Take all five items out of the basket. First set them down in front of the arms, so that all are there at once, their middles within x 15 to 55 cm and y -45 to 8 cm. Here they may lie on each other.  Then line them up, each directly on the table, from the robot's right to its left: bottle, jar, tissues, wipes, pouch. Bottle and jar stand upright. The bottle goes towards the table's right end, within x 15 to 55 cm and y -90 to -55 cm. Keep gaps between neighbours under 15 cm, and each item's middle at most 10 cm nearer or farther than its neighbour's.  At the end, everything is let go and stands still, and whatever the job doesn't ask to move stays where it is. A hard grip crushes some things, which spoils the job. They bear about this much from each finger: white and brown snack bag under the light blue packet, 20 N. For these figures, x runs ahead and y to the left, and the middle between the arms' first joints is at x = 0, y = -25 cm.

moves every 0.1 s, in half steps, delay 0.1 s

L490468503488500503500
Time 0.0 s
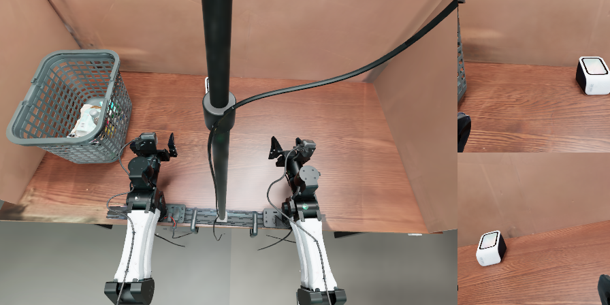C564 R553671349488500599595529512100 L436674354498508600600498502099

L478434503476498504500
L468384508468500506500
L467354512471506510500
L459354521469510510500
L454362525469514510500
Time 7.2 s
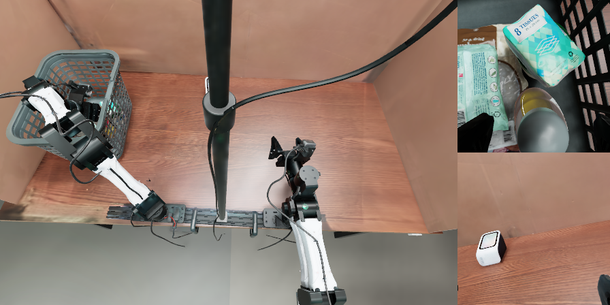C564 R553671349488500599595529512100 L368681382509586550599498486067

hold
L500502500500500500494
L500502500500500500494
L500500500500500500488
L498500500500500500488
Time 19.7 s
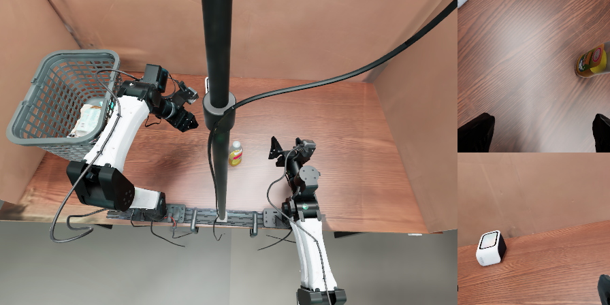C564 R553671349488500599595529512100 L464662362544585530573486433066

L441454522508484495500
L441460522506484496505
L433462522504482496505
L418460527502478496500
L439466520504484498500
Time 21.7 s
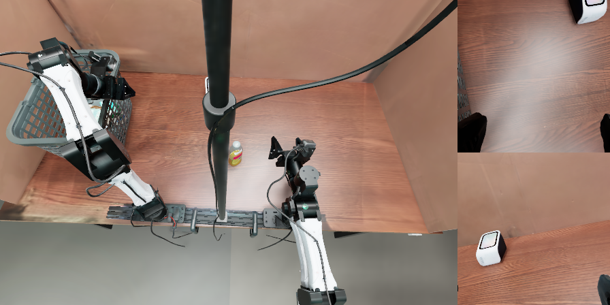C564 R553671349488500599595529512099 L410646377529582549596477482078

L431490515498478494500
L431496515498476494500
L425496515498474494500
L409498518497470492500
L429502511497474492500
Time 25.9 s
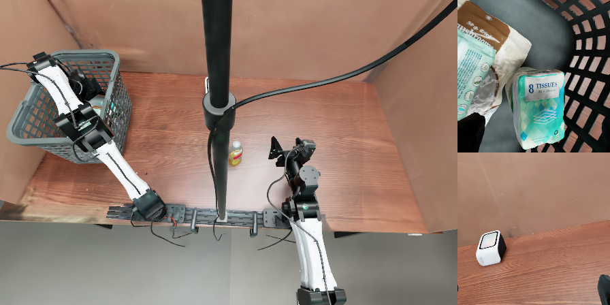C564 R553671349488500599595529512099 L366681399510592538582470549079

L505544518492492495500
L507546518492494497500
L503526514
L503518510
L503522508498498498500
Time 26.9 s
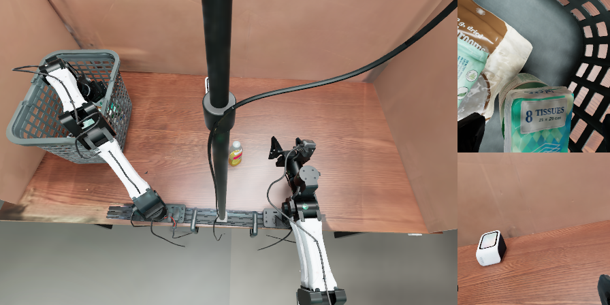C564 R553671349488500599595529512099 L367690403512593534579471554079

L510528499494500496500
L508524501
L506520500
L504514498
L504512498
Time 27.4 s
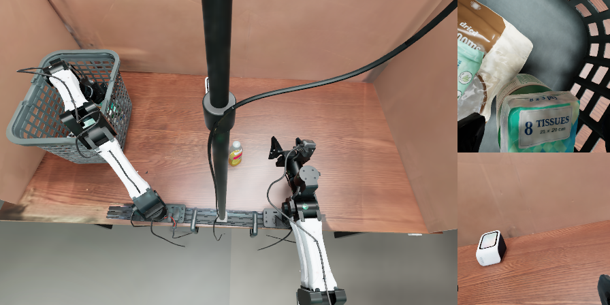C564 R553671349488500599595529512099 L367693404512594532579471555079

L504512498
L504512498
L504512498
L504508500
L502504500
hold
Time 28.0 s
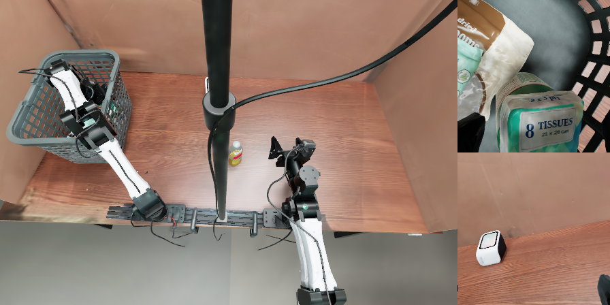C564 R553671349488500599595529512099 L368694403513594531578471555079

hold
L500500500500500500495
L500500500500500500495
L500500500500500500494
L500500500500500500494
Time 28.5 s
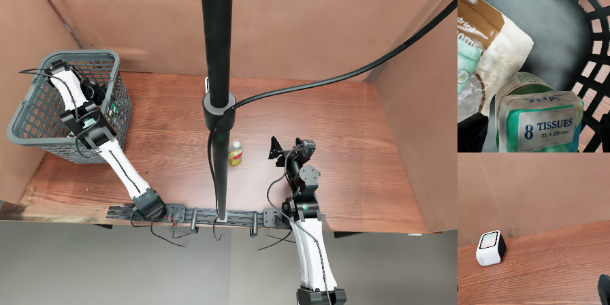C564 R553671349488500599595529512099 L368694403513594531578471555074

L500500500500500500494
L500500500500500500494
L500500500500500500494
L500500500500500500494
L502500502500500500494
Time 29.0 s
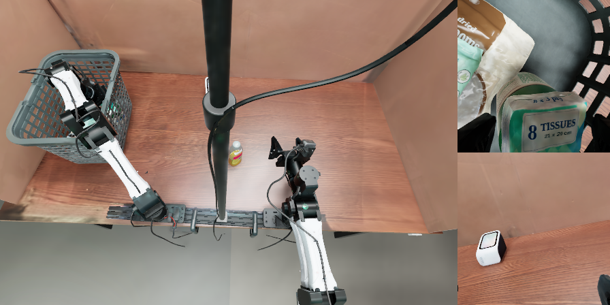C564 R553671349488500599595529512099 L368694403513594531578471555064

L502500500500500498494
L502500502500500498494
L502500502502500498494
L502498502502500500494
L502498502502500498494
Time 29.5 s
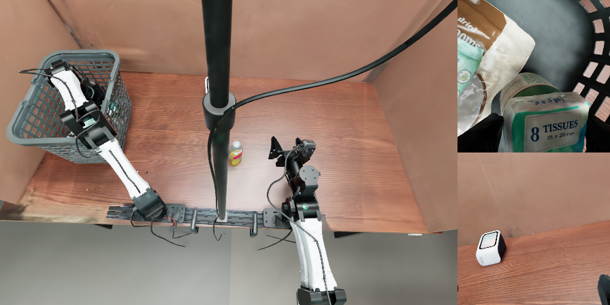C564 R553671349488500599595529512099 L368694403512594531578472555053

L502498500500500498494
L502498500500502498495
L502498500500502498495
L500496502502500500507
L500496502
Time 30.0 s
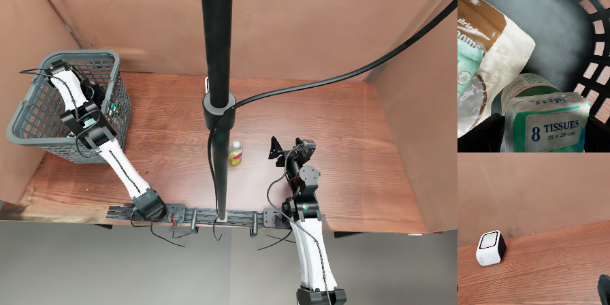C564 R553671349488500599595529512099 L368694403512594531578471555052

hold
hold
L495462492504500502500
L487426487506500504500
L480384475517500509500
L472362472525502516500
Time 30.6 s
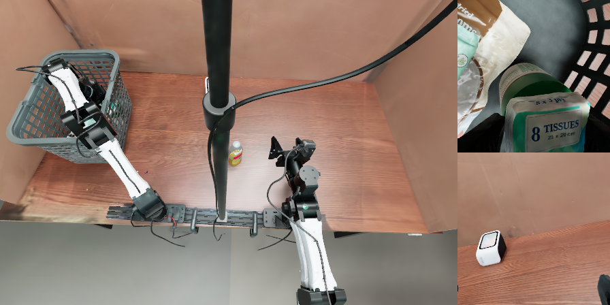C564 R553671349488500599595529512099 L369689402515594530578470555052

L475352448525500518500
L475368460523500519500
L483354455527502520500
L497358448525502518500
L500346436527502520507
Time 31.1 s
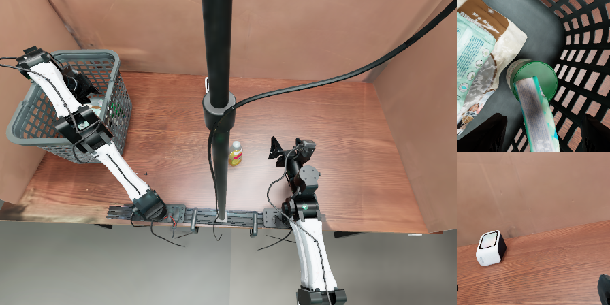C564 R553671349488500599595529512099 L367670395511591540579468552049

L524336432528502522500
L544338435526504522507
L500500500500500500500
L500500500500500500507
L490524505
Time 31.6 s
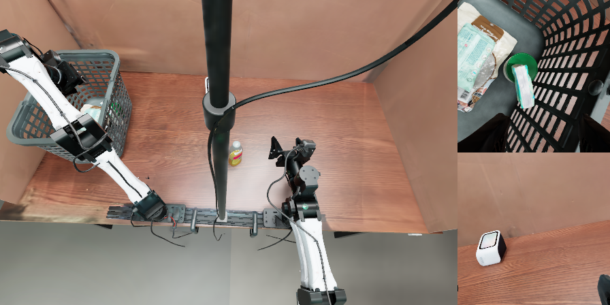C564 R553671349488500599595529512099 L371650387505586550581467548045

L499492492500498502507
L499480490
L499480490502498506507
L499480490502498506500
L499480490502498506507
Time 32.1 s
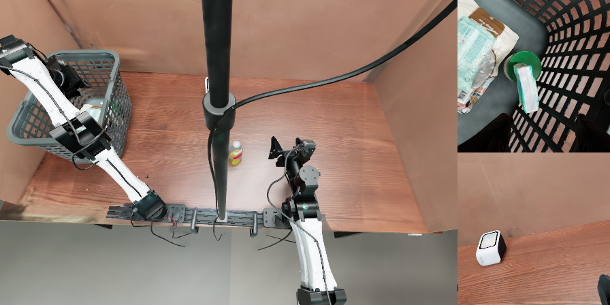C564 R553671349488500599595529512099 L370653388507587548580466549041

L499480492502498506500
L499482492502500506507
L498488494
L498494496500500502507
hold
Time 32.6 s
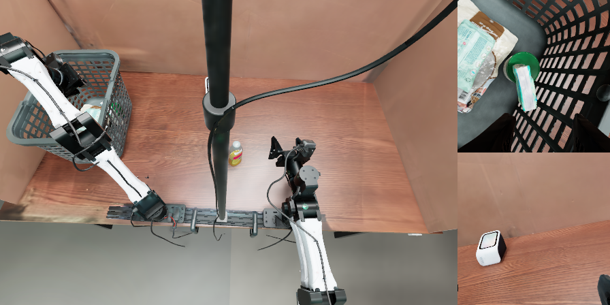C564 R553671349488500599595529512099 L371651387506587549581467549037

L498500498500500502507
hold
L498500500500500502507
hold
L498502502500500500507
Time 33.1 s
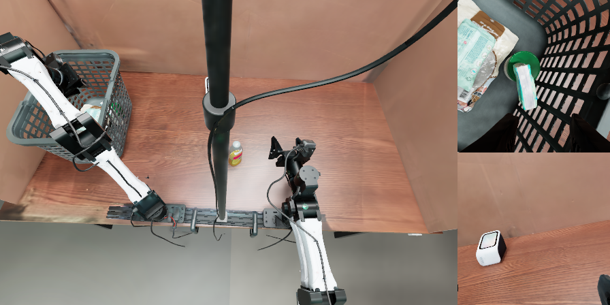C564 R553671349488500599595529512099 L371650387505587549581467549033

hold
L498502502500500500507
hold
L498502502500500500507
hold
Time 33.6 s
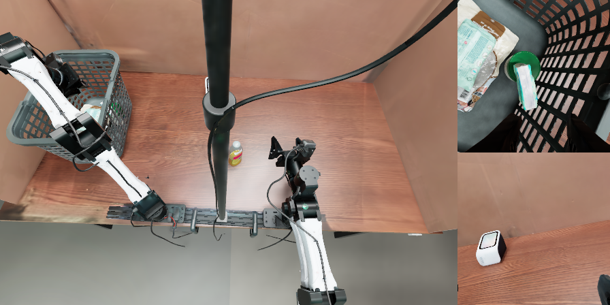C564 R553671349488500599595529512099 L371650387505587549581467549029

L498502502500500500507
hold
L498502502500500500507
hold
L498502500500500500507
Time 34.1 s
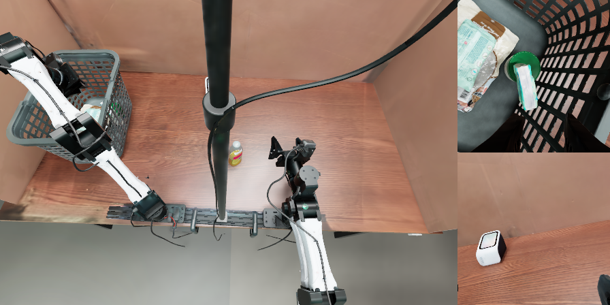C564 R553671349488500599595529512099 L371650387505587549581467549026

hold
L500502500500500500507
hold
L500504498498500498507
L502504498
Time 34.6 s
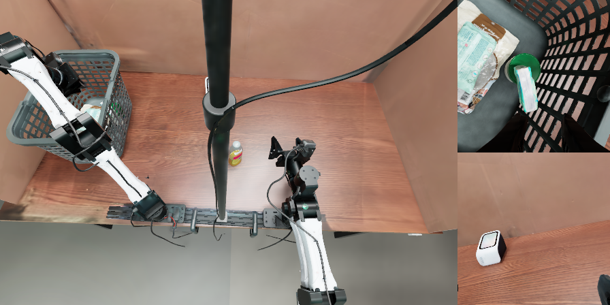C564 R553671349488500599595529512099 L370650387505587550581468549021

L502502498498500498507
hold
L498502500500500500507
L498504502
L498506502500500500507
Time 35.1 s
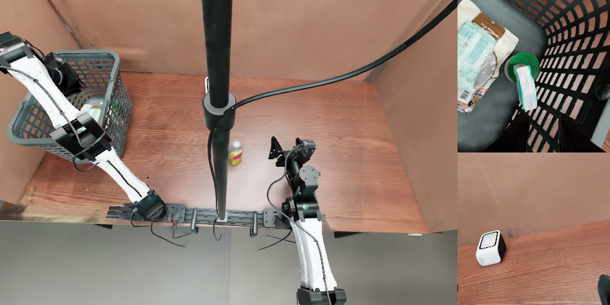C564 R553671349488500599595529512099 L371650387505587550581468549018

L498506500
L500506500498500498507
L502504498
L500502500500500500507
hold
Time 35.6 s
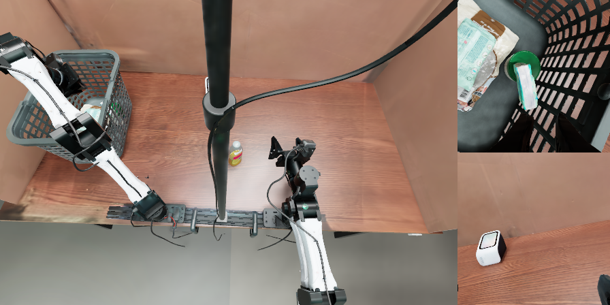C564 R553671349488500599595529512099 L371651387505587549581467549014

L500500500500500500507
L502498498
L502496498500500500507
L500496500
L500496500500500502507
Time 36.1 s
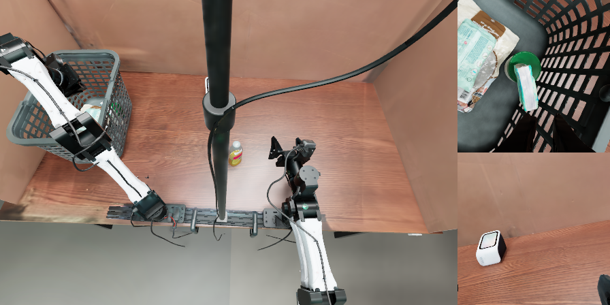C564 R553671349488500599595529512099 L370651387505587549581467549010

L500496500
L500496500502500500507
hold
L502498500500500500507
hold
